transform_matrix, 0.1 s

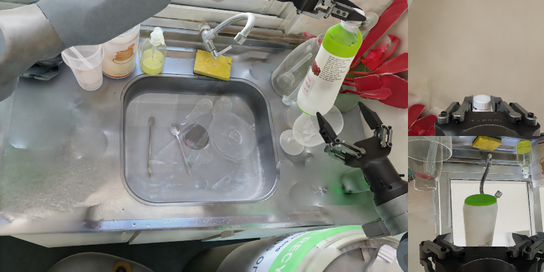R 517 -264 458, 80 58 -14, -58 82 6, 103. L 623 -208 577, 4 -100 2, -91 -3 41, 30. Camera 137 48 988, 39 -14 -91, 25 -93 25
right matrix: -0.151 -0.575 0.804 0.517 -0.035 0.816 0.577 -0.264 -0.988 0.059 -0.144 0.458; gripper: 0.103
left matrix: 0.412 -0.910 0.039 0.623 0.033 -0.027 -0.999 -0.208 0.911 0.413 0.019 0.577; gripper: 0.030

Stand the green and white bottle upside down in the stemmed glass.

right matrix: -0.168 -0.567 0.806 0.544 -0.025 0.820 0.572 -0.248 -0.985 0.076 -0.152 0.452
left matrix: 0.412 -0.911 0.038 0.623 0.034 -0.026 -0.999 -0.208 0.911 0.413 0.020 0.577; gripper: 0.017
